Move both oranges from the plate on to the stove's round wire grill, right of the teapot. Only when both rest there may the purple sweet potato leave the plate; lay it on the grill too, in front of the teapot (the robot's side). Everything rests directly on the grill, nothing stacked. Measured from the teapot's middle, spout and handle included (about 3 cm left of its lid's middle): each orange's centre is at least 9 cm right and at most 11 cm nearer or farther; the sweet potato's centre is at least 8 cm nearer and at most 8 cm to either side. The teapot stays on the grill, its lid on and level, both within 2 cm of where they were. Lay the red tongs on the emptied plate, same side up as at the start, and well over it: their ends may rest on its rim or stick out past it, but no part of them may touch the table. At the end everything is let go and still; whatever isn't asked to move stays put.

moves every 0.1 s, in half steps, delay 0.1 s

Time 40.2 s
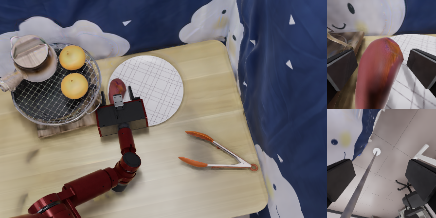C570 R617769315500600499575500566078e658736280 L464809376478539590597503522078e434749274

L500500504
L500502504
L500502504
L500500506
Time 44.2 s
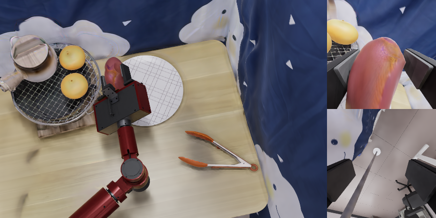C570 R617769315500600499575500566078e658736280 L466754368477510597578443524061e439758249

L382424455515472483500e507508448
L379432449515472485500e507504450
L383444445513474487500e505504452
L387454443511474489500e505502456
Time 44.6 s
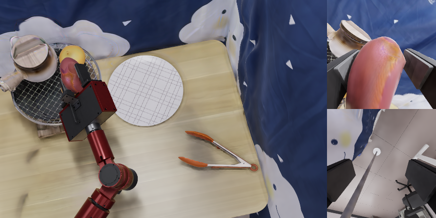C570 R617769315500600499575500566078e658736280 L440737358458502591564430531061e440760239

L397462444511476491500e504500462
L411470447508480492500e504500468
L427478454506482494500e503500474
L448484467504486498500e503498484
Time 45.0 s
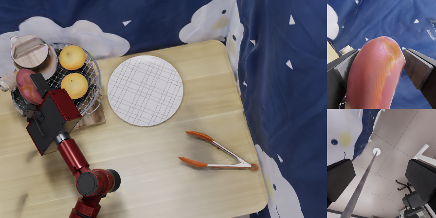C570 R617769315500600499575500566078e658736280 L419728346444499583554423535061e441760231

L471492482502494498500e503500490
L490498493e500500496
hold
hold
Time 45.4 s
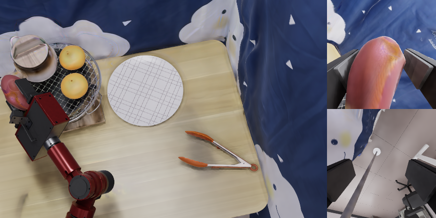C570 R617769315500600499575500566078e658736280 L414727343440498580551422537061e441760229

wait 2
L502506502496500502500e498500502
L505518510490504505500e488506507
L513534521481508511500e473510516
L516550527471512516500e461514524
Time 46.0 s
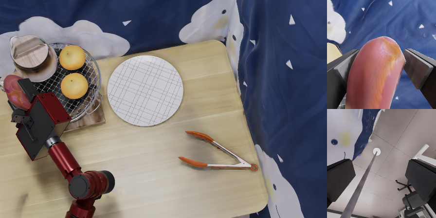C570 R617769315500600499575500566078e658736280 L415730344441502581554426541061e439761231

L518562531465516522500e450516529
L518570533460518528500e442514535
L514578533454520531500e438512540
L508580531454520535500e437508542
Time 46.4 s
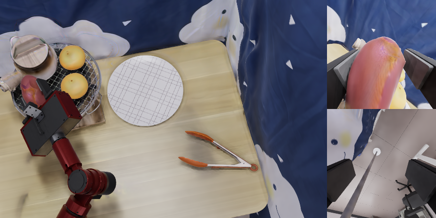C570 R617769315500600499575500566078e658736280 L418743350449515585568447551061e430763236

L501578524456520536500e440504541
L493572518458518534500e444500537
L487560513462516530500e452498533
L487544509473512522500e462498526
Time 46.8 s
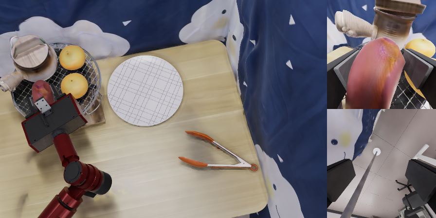C570 R617769315500600499575500566078e658736280 L418763355456535583586490550061e417765244

L492522506485506513500e477498515
L496508502494502506500e492498506
hold
hold
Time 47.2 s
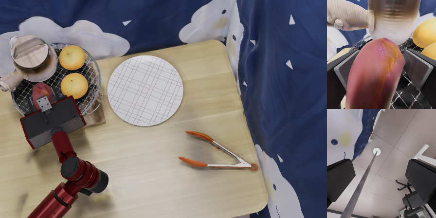C570 R617769315500600499575500566078e658736280 L417768356456539581588503547061e412764248

hold
hold
L500500500500500500514
L500500500500500500513
hold
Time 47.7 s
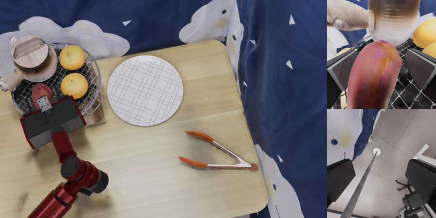C570 R617769315500600499575500566078e658736280 L417768356456539581588503547072e412764248

hold
hold
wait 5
L506490494500502504500e502500500
L521466477495506512500e510500499
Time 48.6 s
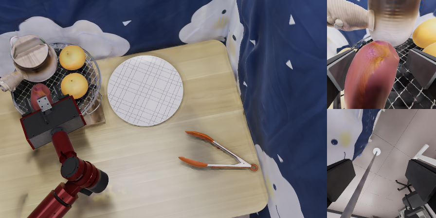C570 R617769315500600499575500566078e658736280 L417767356456539581588504547074e413764248

L535446456489510517500e522500499
L541438442485512517500e528500500
L536444438483512515500e528500500
L525456445485512511500e524500499
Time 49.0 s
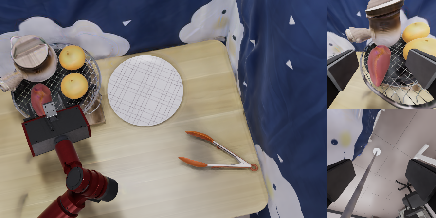C570 R617769315500600499575500566078e658736280 L423756346456541580590520539074e417764248

L516476467492508506500e514500497
L507492486e506500498
hold
hold
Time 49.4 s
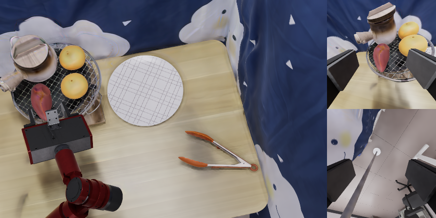C570 R617769315500600499575500566078e658736280 L426751339458544580591526534074e420764248

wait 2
L506502502498502500500e502500502
L522510507494508502500e504498504
L541518516490518505500e506498508
L561526522486526507500e507496512
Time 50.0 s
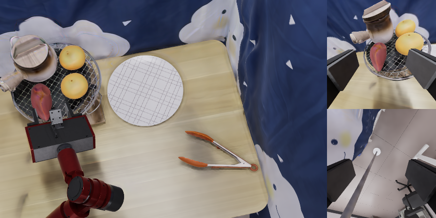C570 R617769315500600499575500566078e658736280 L428753340460545580591527531074e420764248

L579536525483532509500e511494517
L593542525481536509500e515492519
L605550520477542511500e519490523
L615554515475548513500e518490527
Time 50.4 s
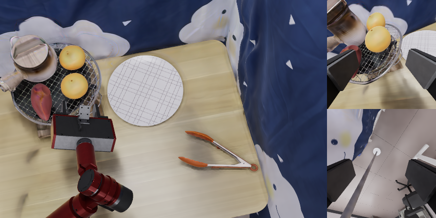C570 R617769315500600499575500566078e658736280 L448762346480556580593537498074e423762252

L624558507475550511500e520488529
L628558497475552509500e520486529
L629560485475554511500e522484529
L628558473477556509500e522484529
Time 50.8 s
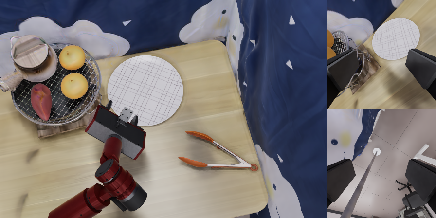C570 R617769315500600499575500566078e658736280 L476776346505570571580539455074e428760258

L622556465478556505500e520482527
L617552457478554505500e522480529
L605544450480550503500e524480529
L597538446480548499500e522480527
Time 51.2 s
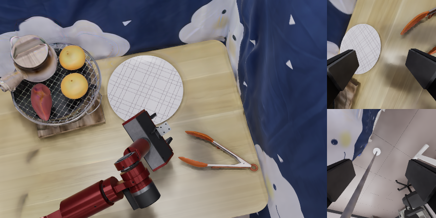C570 R617769315500600499575500566078e658736280 L503789337529582550551531420074e432756264

L587534443480544499500e521480525
L575524446484540497500e521480523
L567518448486536495500e517482519
L553514453488528495500e515484517
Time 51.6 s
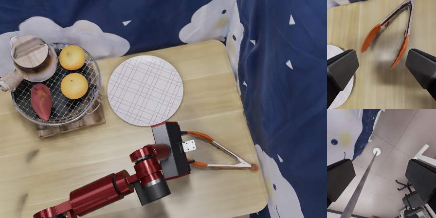C570 R617769315500600499575500566078e658736280 L521796324543587526521518404074e436752269

L544508460488524495500e513484515
L534506468490518495500e511486513
L523502479494512498500e508492508
L511502489498508500500e506494504
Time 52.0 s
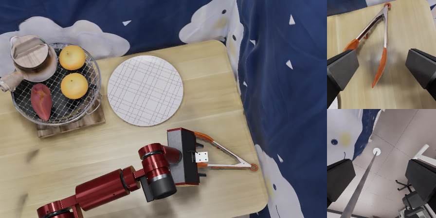C570 R617769315500600499575500566078e658736280 L530798315549586511505509401074e439749272

L506498496e500498502
hold
hold
hold
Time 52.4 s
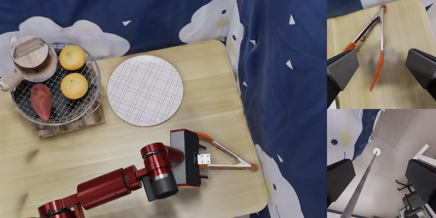C570 R617769315500600499575500566078e658736280 L531798314549586509503509400074e440748272

hold
L504512502500498500466
L510522503498498498466
L510520501498500500483
L508518500e530504468
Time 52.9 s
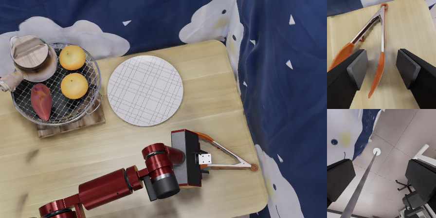C570 R617769315500600499575500566078e658736280 L532801315550586509504508400043e441748272

L510516501e532506462
L514514493
L508512500
L506512500
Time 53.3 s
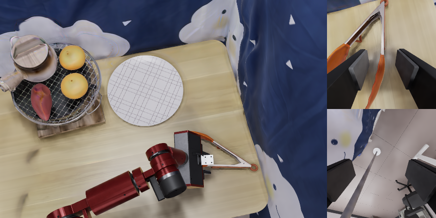C570 R617769315500600499575500566078e658736280 L534804315550586509504508400041e445748268

L506512500e515500487
L506510500e515500485
L508508498
L506508500
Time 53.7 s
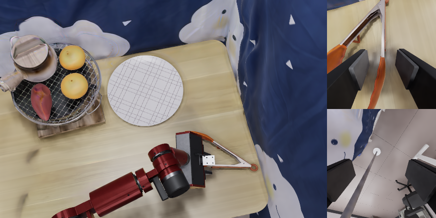C570 R617769315500600499575500566078e658736280 L535806315550586509504508400041e448748266

L506508500
Re500500500 L502504500e498500504
L500502500
L502504502
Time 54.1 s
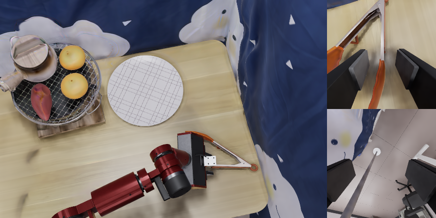C570 R617769315500600499575500566078e658736280 L536808315550586509504508400041e448747267

L504506502
L504506502
Re500500500 L502502500e496500502
L500502500
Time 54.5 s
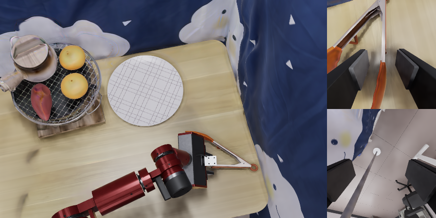C570 R617769315500600499575500566078e658736280 L537809315550586509504508400041e449747267

L500504500
L502504500
L502504500
Re500500500 Le498500502
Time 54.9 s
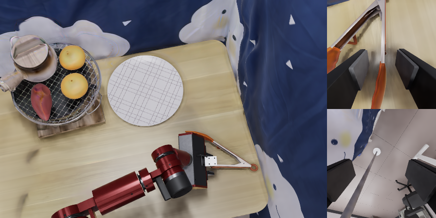C570 R617769315500600499575500566078e658736280 L537810315550586509503508400041e448747268

L502502500
L502504502
L502504502
Re500500500 Le498500502
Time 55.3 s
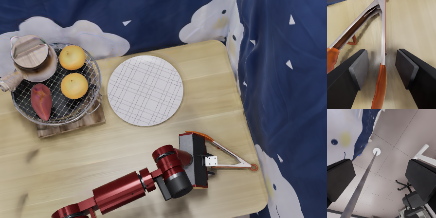C570 R617769315500600499575500566078e658736280 L538810316549586509504508400041e449746268

L502502500
L502504500
Re500500500 Le498502500
L500502500
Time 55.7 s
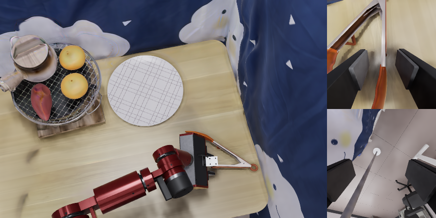C570 R617769315500600499575500566078e658736280 L538811316550586509503508400041e449746269

L502504500
hold
hold
hold
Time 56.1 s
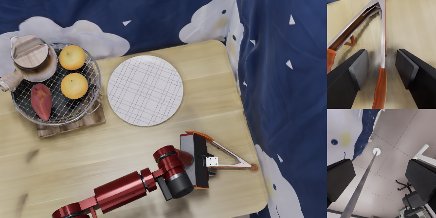C570 R617769315500600499575500566078e658736280 L538811316550586509503508400041e449746269

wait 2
L500500500500500498495
L500500500500500498495
L498500500500500500490
L500500500500500500490
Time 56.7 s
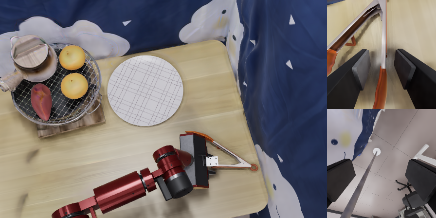C570 R617769315500600499575500566078e658736280 L538811316550586509504508400034e449746269

L500500500500500500490
L500500500500500500490
L500500500500500500490
L500500500500500500490
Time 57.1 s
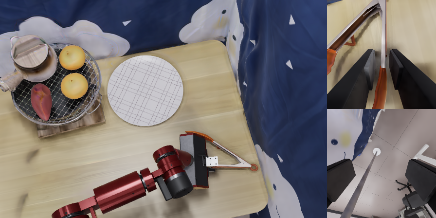C570 R617769315500600499575500566078e658736280 L538811316550586509504508400021e449746269

L500500500500500500492
L500500500500500500493
L500500500500500500494
L500500500500500500495
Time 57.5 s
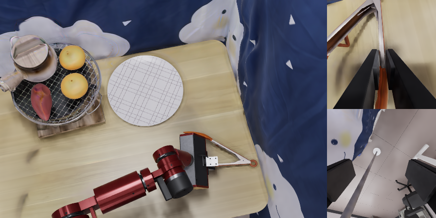C570 R617769315500600499575500566078e658736280 L538811316550586509504508400009e449746269

L500500500500500500495
L500500500500500500495
L498488500500500500505
L496476500
L496472500
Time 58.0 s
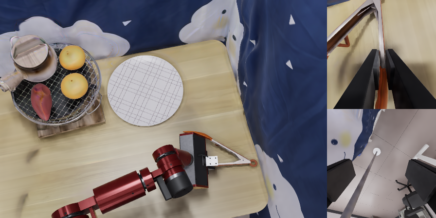C570 R617769315500600499575500566078e658736280 L538810316550586509504508400009e449746269

L496474500
L496474500e505504488
L498486500e507502488
L504494498
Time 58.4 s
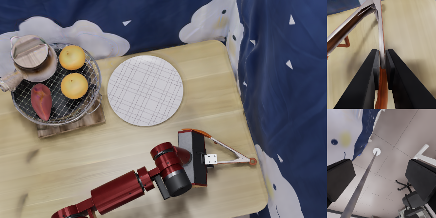C570 R617769315500600499575500566078e658736280 L537804316550586509504508400009e448747268

hold
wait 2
L483500523500490500500e490504503
L439500585504468498500e467510514
L389492648508446496500e440514527
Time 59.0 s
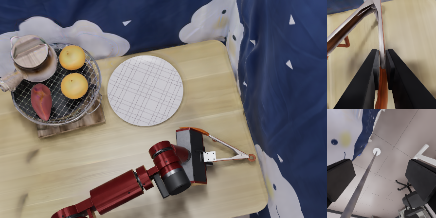C570 R617769315500600499575500566078e658736280 L534804321550586513511509401009e447747268

L354478676510438495500e428512534
L352464666512442493500e430508532
L398470608510462495500e453504519
L455486544506484498500e480502507
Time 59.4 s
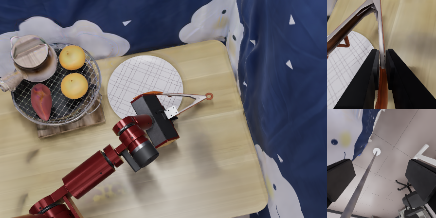C570 R617769315500600499575500566078e658736280 L509799351544582537548513413009e435749273

L492498506
hold
hold
hold
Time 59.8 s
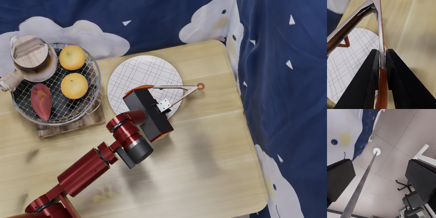C570 R617769315500600499575500566078e658736280 L504797356542581542554515417009e432750274

L496502504498496498500e500498504
L487510513492486498500e502494508
L477520525488474497500e507488514
L472524532486464495500e509484517
L466530534484458495500e509482519
